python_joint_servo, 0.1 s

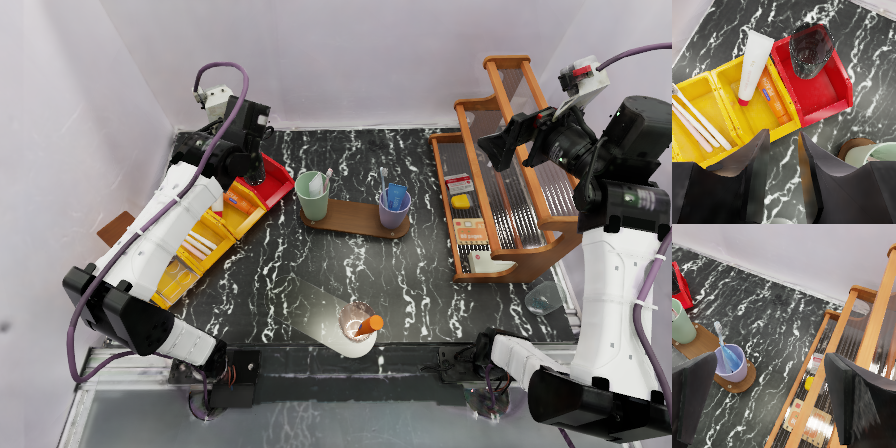R joints -14 63 81 -31 -39 -8, 324 -279 407, 89 42 -18, 43 -90 0, 90. L joints -24 87 93 -52 -43 -35, 378 238 292, 75 40 -53, 47 -88 -1, 19. Camera -123 11 849, 51 2 -86, 0 -100 -2
right.servo_j([-0.241, 1.103, 1.413, -0.547, -0.684, -0.134])
right.gripper.move(0.090)
left.servo_j([-0.425, 1.526, 1.618, -0.909, -0.749, -0.612])
left.gripper.move(0.019)

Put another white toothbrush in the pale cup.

left.servo_j([-0.160, 1.695, 1.876, -1.350, -0.595, -0.794])
left.gripper.move(0.020)
